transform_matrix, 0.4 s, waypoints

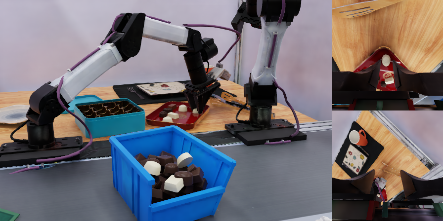R 266 -401 258, 56 -37 -74, -71 -67 -21, 84. L 228 -195 20, 7 -33 -94, -97 -23 0, 39. Camera -860 203 354, 93 -24 -29, -25 -97 0
right matrix: 0.420 -0.710 0.565 0.266 -0.643 -0.672 -0.367 -0.401 0.640 -0.209 -0.739 0.258; gripper: 0.084
left matrix: 0.214 -0.974 0.072 0.228 -0.916 -0.226 -0.331 -0.195 0.339 0.005 -0.941 0.020; gripper: 0.039

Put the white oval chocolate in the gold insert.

right matrix: 0.420 -0.710 0.566 0.266 -0.642 -0.673 -0.367 -0.401 0.641 -0.210 -0.738 0.258
left matrix: 0.213 -0.974 0.078 0.227 -0.912 -0.226 -0.342 -0.195 0.351 0.002 -0.936 0.026; gripper: 0.015
